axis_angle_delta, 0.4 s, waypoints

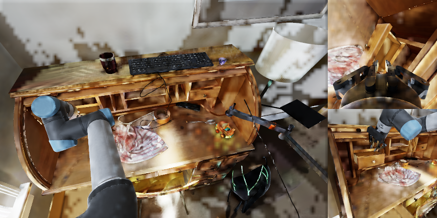R 767 312 456, 58 5 -81, 69 50 52, 24. Camera 177 -14 1054, 66 -14 -74, -22 -98 -1

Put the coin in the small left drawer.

position: -3.1 0.1 2.6; rotation: 0.61 -0.12 -0.79 15.9; gripper: 4.0
